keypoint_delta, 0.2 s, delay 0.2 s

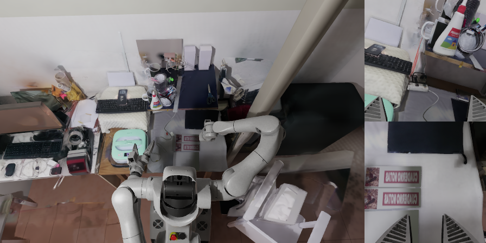R 163 1341 613, 1 97 26, 100 0 -2, 45. L -245 1235 536, 6 34 94, 95 -31 5, 119. Camera 1597, 0 87 49, 100 0 0

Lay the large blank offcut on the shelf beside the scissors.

R494545480493504480502505480 L500500500504499500496501500
